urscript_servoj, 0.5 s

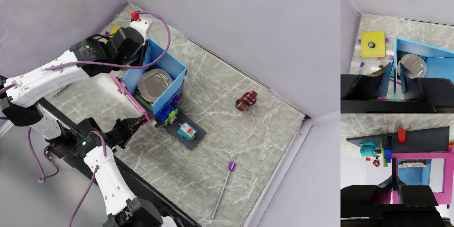R joints 74 115 94 -65 44 -95, 250 36 169, 68 -15 -72, 22 98 0, 12. L joints -25 105 107 -49 -28 -22, 448 167 265, 74 16 -65, 15 -99 -6, 28. Camera 201 -149 883, 20 15 -97, 58 -81 0
servoj([1.2833, 2.0008, 1.6321, -1.1356, 0.7692, -1.6654]) # right
rq_move(219) # right
servoj([-0.4444, 1.8299, 1.8648, -0.8607, -0.4885, -0.3831]) # left
rq_move(172) # left

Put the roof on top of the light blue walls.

rq_move(255) # right
servoj([-0.4440, 1.8299, 1.8630, -0.8608, -0.4863, -0.3816]) # left
rq_move(255) # left
